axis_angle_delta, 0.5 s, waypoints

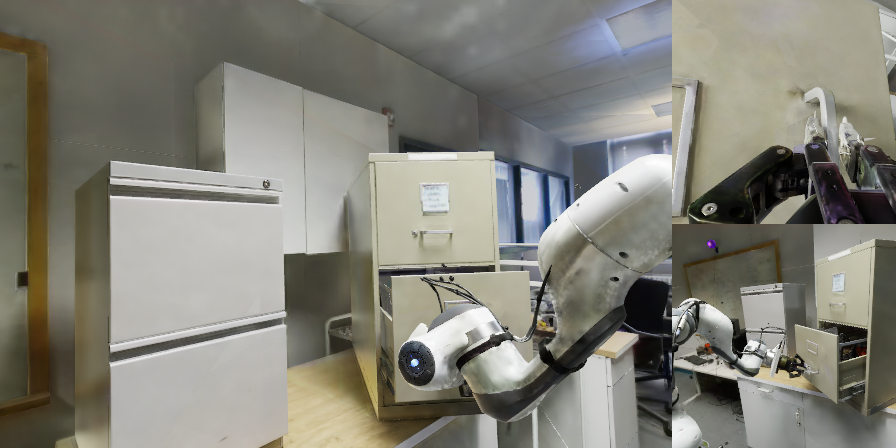R 533 -235 221, 31 -90 -30, -31 20 -93, 12. Camera 42 513 531, 80 -60 4, -59 -80 -3

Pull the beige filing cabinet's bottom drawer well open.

position: -9.3 6.1 0.1; rotation: 0.44 0.41 -0.80 1.1; gripper: 0.0
